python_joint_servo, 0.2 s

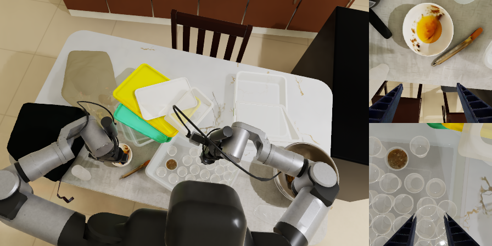R joints -71 -53 59 -112 -77 72 -89, 364 -39 132, 12 39 -91, 95 -30 -1, 39. L joints -48 92 -45 -123 91 81 43, 281 316 152, 0 0 -100, -1 -100 0, 78. Camera 38 22 1218, 38 2 -92, 10 -99 2
right.servo_j([-1.235, -0.917, 1.033, -1.951, -1.341, 1.248, -1.552])
right.gripper.move(0.039)
left.servo_j([-0.844, 1.613, -0.780, -2.149, 1.587, 1.416, 0.753])
left.gripper.move(0.078)

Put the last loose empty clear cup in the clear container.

right.servo_j([-1.311, -0.713, 1.079, -1.780, -1.268, 1.254, -1.484])
right.gripper.move(0.038)
left.gripper.move(0.080)
